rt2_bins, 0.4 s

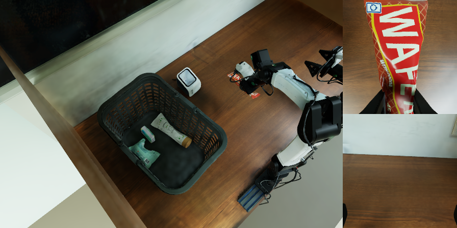R 243 -263 170, 99 -5 -12, -5 -100 5, 100. L 358 93 135, 37 -12 -92, -2 -99 12, 26. Camera 121 720 1011, 35 -28 -89, -64 -77 -1

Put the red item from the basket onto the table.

0 128 128 128 128 128 128 2 127 101 92 124 128 127 203
